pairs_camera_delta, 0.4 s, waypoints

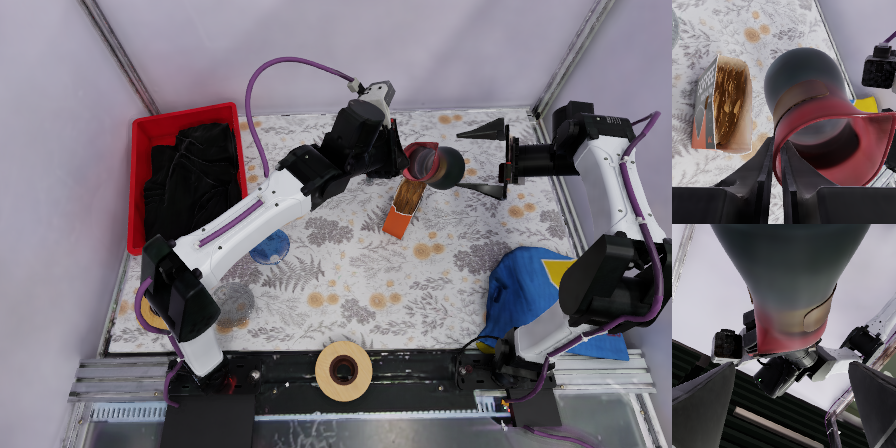R 232 -115 702, -90 -3 43, -2 100 2, 86. L 128 -123 740, 64 -34 69, 76 11 -65, 6. Camera 892, -2 -48 -88

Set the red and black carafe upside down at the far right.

R: position x=-43 y=+1 z=+24 rotation rx=+1.6 ry=+0.6 rz=+0.4 grip=+1 | L: position x=+1 y=-1 z=-2 rotation rx=+0.0 ry=+0.2 rz=+0.1 grip=-6
